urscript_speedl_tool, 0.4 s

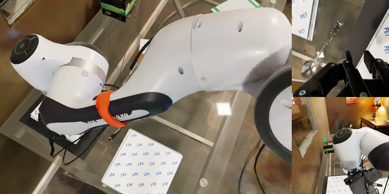R -113 719 292, 27 96 0, -95 26 14, 27. Camera 801, 5 89 45, 100 -6 0

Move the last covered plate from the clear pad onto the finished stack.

speedl(in_tool([0.028, 0.079, -0.047, 0.42, -0.49, -0.68]), a=5)
rq_move(176)
